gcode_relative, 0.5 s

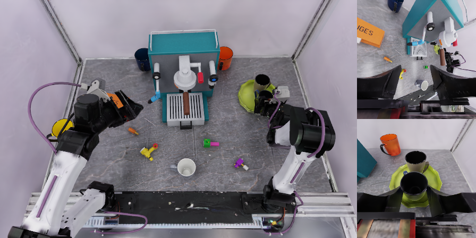R 436 -345 62, 99 7 -15, 7 -100 -3, 65. L 266 200 254, 81 -34 -47, -1 -82 58, 84. Camera -162 11 952, 49 3 -87, 1 -100 -2

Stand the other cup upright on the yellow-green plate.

T1 G91 G1 X0.2 Y0.4 Z-0.3 A-0.1 B-0.1 C0.4 S24.3
